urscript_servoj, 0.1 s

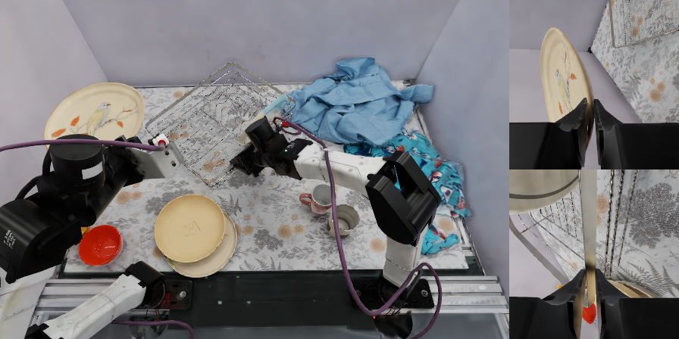R joints 46 110 77 -12 4 90, 343 91 114, 54 47 -70, -48 -52 -71, 10. L joints -31 46 81 -62 -22 56, 207 284 381, 90 -10 -42, -42 -35 -83, 7. Camera -128 22 849, 52 2 -86, 0 -100 -2
servoj([0.8111, 1.9112, 1.3407, -0.2096, 0.0653, 1.5670]) # right
rq_move(226) # right
servoj([-0.5485, 0.8033, 1.4139, -1.0861, -0.3765, 0.9732]) # left
rq_move(237) # left

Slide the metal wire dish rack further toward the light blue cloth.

servoj([0.7502, 1.7546, 1.1643, -0.2065, -0.0184, 1.4928]) # right
rq_move(255) # right
rq_move(255) # left
